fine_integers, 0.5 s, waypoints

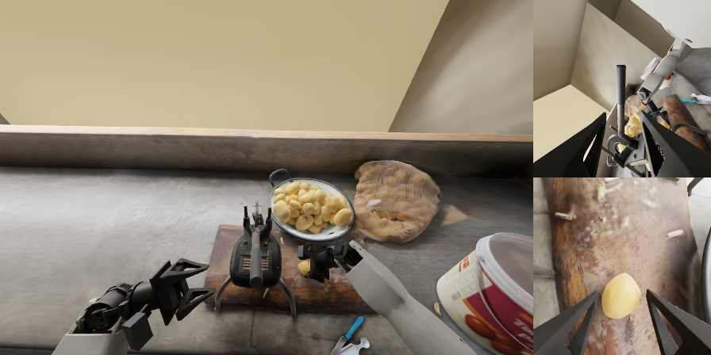R 480 -111 89, 19 45 -87, 97 -22 10, 71. L 310 188 404, 16 -97 21, -53 -26 -81, 51. Base. Camera 155 62 810, 79 -1 -62, 0 -100 1
48039,-11061,8903,-21887,-17878,-6561,7061,30993,18783,40419,6700,-16607,21549,5087,0,0,0

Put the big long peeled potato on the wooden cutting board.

50643,-14869,15713,-20554,-20275,-5966,7221,30989,18781,40425,6704,-16607,21544,5231,-2,-6,-4
